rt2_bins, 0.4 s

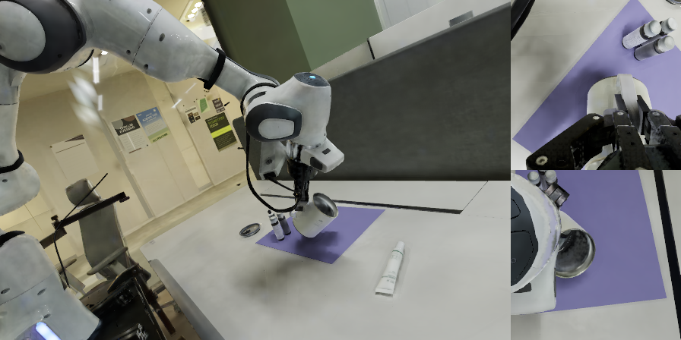R 591 -103 130, -3 54 -84, 69 62 37, 15. Camera 180 -693 407, 48 86 -19, 77 -51 -39

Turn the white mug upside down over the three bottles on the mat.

0 126 133 125 152 165 94 255
